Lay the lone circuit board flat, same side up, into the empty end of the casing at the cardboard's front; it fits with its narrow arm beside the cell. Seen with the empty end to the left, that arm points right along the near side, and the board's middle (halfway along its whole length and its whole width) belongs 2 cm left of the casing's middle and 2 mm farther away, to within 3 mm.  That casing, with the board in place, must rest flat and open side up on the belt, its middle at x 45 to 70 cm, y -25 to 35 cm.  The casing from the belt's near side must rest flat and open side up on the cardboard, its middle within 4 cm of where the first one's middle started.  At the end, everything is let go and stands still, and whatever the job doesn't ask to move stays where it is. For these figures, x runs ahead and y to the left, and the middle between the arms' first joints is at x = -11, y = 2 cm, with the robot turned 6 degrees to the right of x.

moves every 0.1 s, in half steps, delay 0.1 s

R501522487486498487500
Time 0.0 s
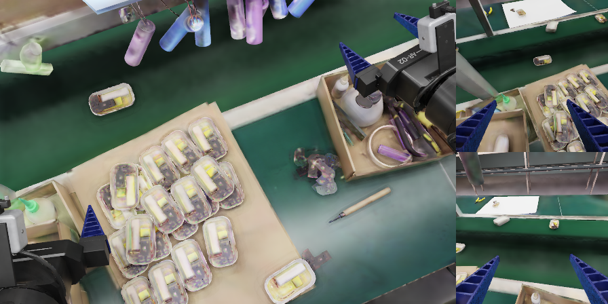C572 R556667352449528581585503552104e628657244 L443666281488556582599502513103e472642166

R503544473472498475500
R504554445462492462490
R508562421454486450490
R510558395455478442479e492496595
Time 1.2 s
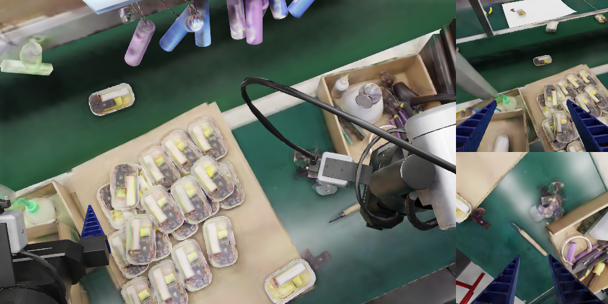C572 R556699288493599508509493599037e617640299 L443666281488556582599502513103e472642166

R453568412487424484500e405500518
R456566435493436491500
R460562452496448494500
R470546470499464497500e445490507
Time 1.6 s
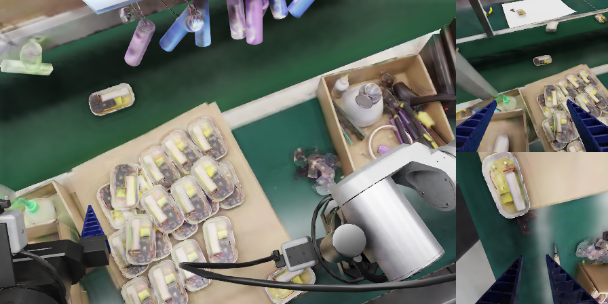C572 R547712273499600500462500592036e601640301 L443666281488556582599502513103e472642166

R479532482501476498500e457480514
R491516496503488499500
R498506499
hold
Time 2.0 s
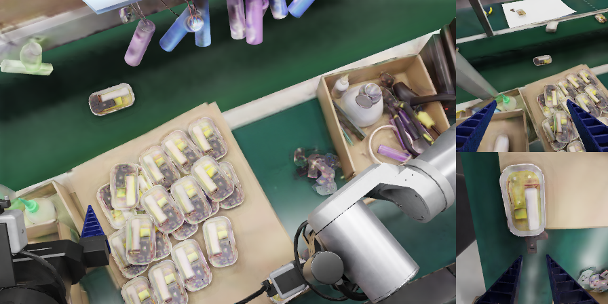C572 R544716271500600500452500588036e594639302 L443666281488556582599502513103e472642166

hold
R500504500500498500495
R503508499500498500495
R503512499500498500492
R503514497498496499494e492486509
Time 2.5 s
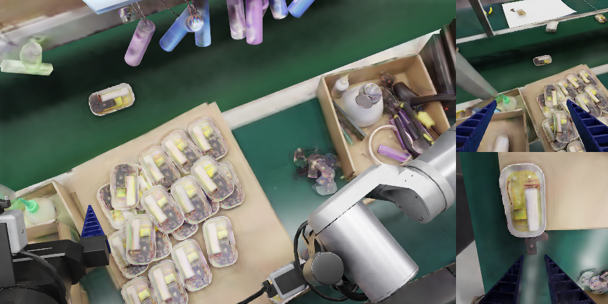C572 R544717271499600500451500587029e594639302 L443666281488556582599502513103e472642166

R503514497e488484512
R504512502503496499500
R505512498
R503510497
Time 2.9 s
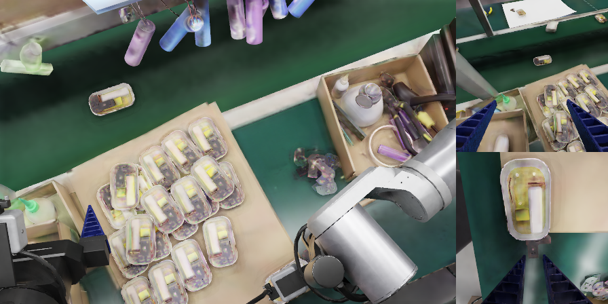C572 R544720270500600500449500586027e593638303 L443666281488556582599502513103e472642166

R501510498
R501508498
R501506498e495490507
R501504498e494490508
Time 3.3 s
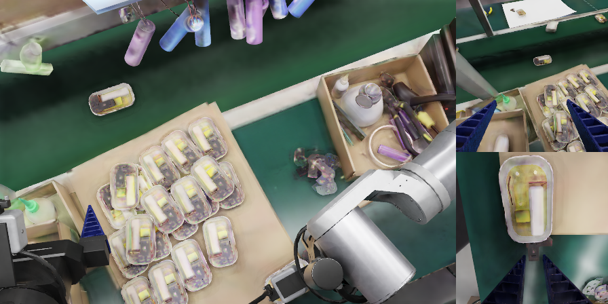C572 R545721270500600500449500586027e593638303 L443666281488556582599502513103e472642166

R501504503
R500504500
R500504500
R501504498
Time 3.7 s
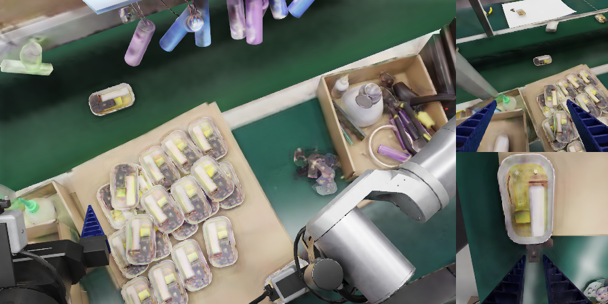C572 R545722271500600500449500586027e592637304 L443666281488556582599502513103e472642166

R501506498
R501506498
R501504498
R500500500
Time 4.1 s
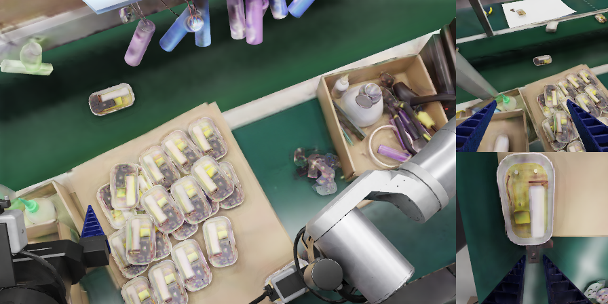C572 R545722270500600500449500586027e592637304 L443666281488556582599502513103e472642166

hold
R500498500
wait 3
R500500500500500500495
R500500500500500500495
R500500500500500500490
R500500500500500500490
R500500500500500500491
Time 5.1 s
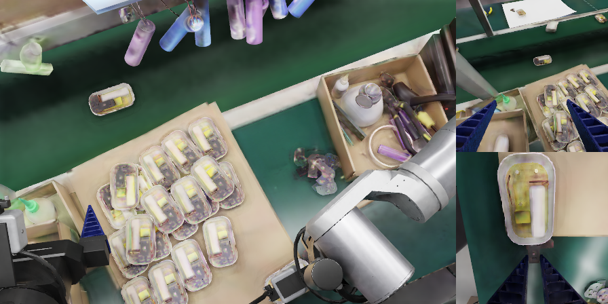C572 R545722270500600500449500586015e592637304 L443666281488556582599502513103e472642166

R500500500500500500493
R500500500500500500494
R500500500500500500494
R500500500500500500495
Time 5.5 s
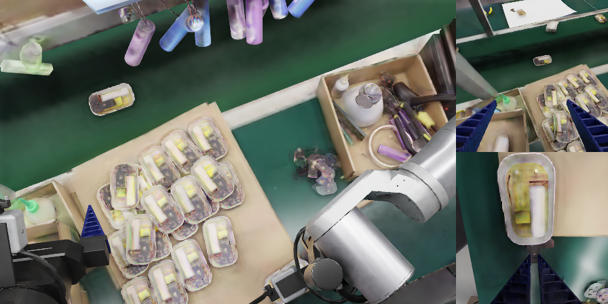C572 R545722270500600500449500586012e592637304 L443666281488556582599502513103e472642166

R500500500500500500505
hold
hold
hold
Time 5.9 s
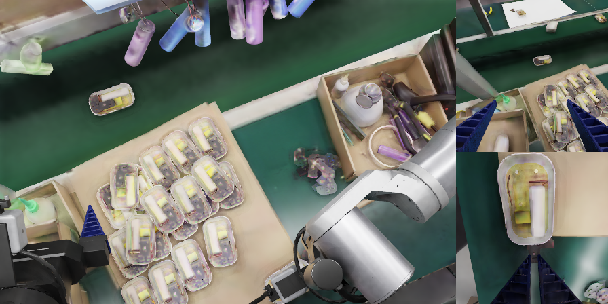C572 R545722270500600500449500586012e593637304 L443666281488556582599502513103e472642166

hold
R505496504
R512492507
R512482507
R510474507
R496462498
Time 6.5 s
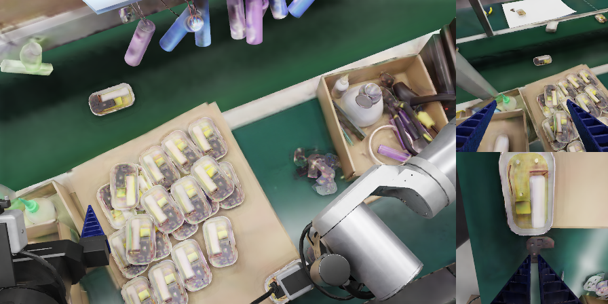C572 R547719272500600500449500586012e593636305 L443666281488556582599502513103e472642166

R486454492
R458468471
R440486457499496502500e421494486
R438496452e417492480
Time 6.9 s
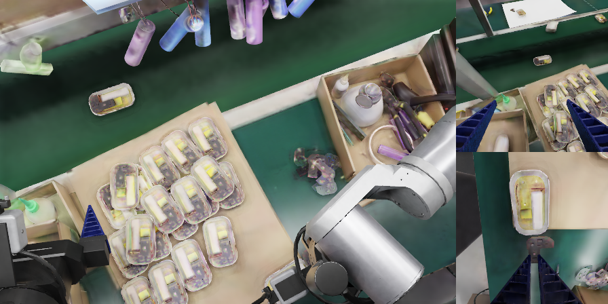C572 R540712266500600499449501586012e587634304 L443666281488556582599502513103e472642166

R443500460
R454508465
R463514474
R477514483501498498500e464490487
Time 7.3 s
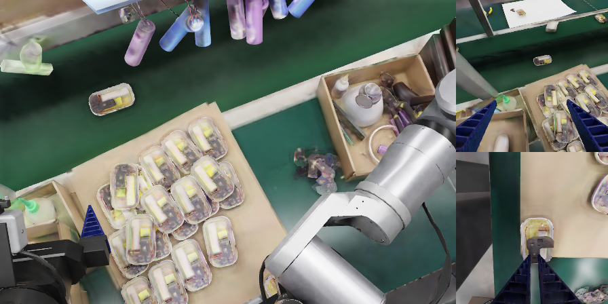C572 R530713259500600500448500585012e574634300 L443666281488556582599502513103e472642166

R486514487e472486495
R494508499
R501504498
hold
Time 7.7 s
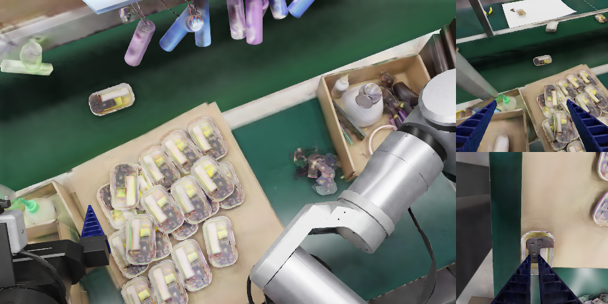C572 R528715258500600500447500585012e570633298 L443666281488556582599502513103e472642166

hold
R501506498500504500500
R499512497500508500500
R499514497500506500500
R501512498500504500500
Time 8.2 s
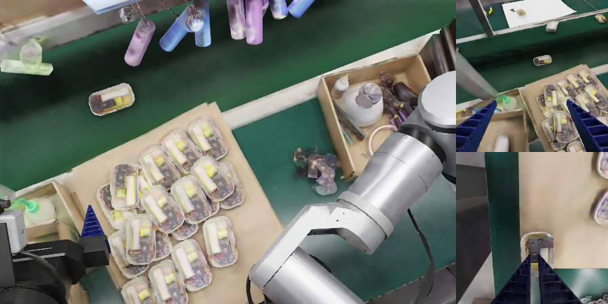C572 R528716258500600500450500587012e571634298 L443666281488556582599502513103e472642166

R501510498
R501508498
R501506498
R501504498e495492502
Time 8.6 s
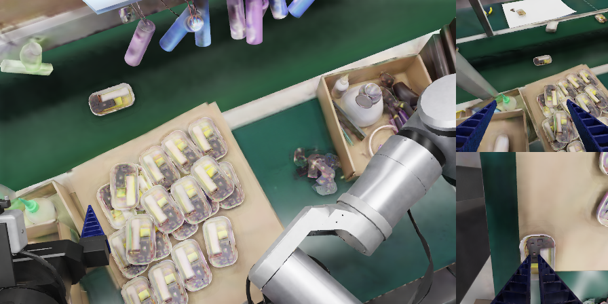C572 R528718258500600500451500587012e571634297 L443666281488556582599502513103e472642166

R501504498e493492501
hold
hold
hold
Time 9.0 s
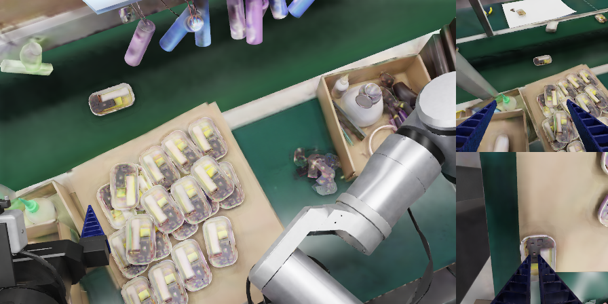C572 R528718257500600500451500587012e570633298 L443666281488556582599502513103e472642166

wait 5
R500500500500500500514
R500500500500500500512
R500500500500500500508
hold
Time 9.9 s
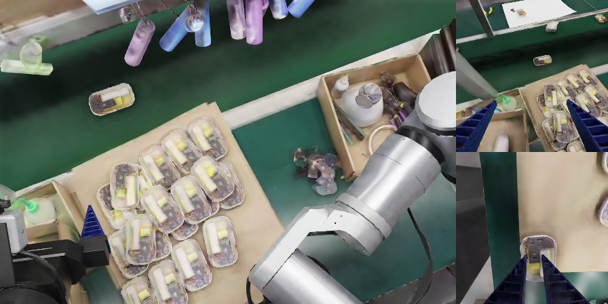C572 R528718257500600500451500587023e570633298 L443666281488556582599502513103e472642166

R500500500
hold
R500490500
R500482500
R501454522495500502500 L525516498495508502500
R503434545489502504500 L548532494487516505500
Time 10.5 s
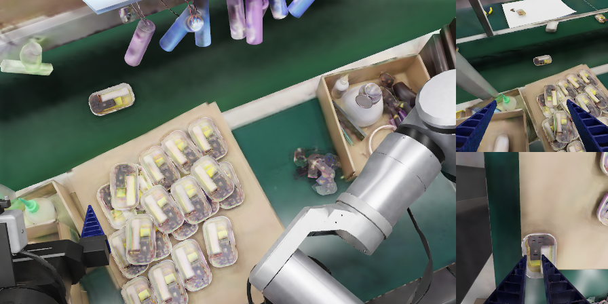C572 R529714258501600498450502587023e574631301 L444667281489557581599503511103e472641165

R531430570492508509500 L581550489482526507500
R565434578493514512500 L601560487479534508500
R591446578495518511500 L615566480478538506500
R595456573497518512500 L618564479481540505500
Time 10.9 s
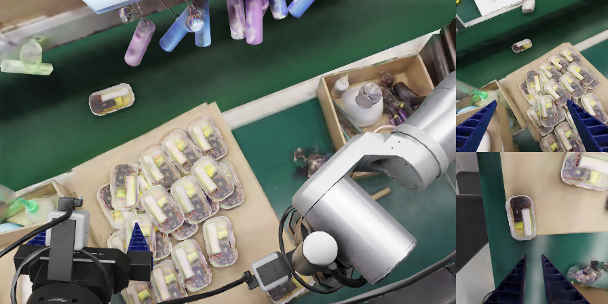C572 R541701274493600494459503591023e594622312 L463679278503568573599508488103e471641165

R600460571498520510500 L621564476483542504491
R601460574498520510500 L621562476483544504491
R598460572500520511500 L621560471487544501488
R596462571502520510500 L621558471489544500493
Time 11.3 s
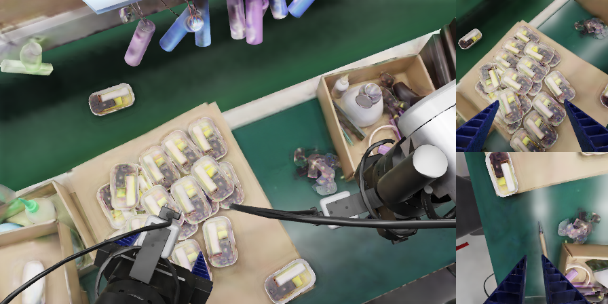C572 R561694290485599494472502596023e626609312 L488692273522576561590508457093e470642167

R579468560501516507500e617432446 L619560466490544498490
R566474550501514507500e588442446 L621558467491546496493
R545482537502510505500 L614556466493544495491
R533488525501508503500 L612552467496542494495
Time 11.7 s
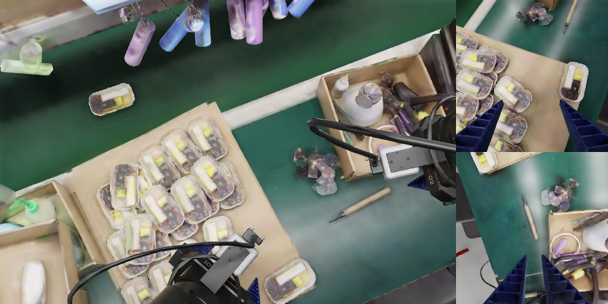C572 R575688300480598496482500598023e645596304 L512704266541579546572503430081e471645171

R514492513 L592542472499534493500
R506496507 L577534477501528494500
L554524482500520496500
L538518488499514497500
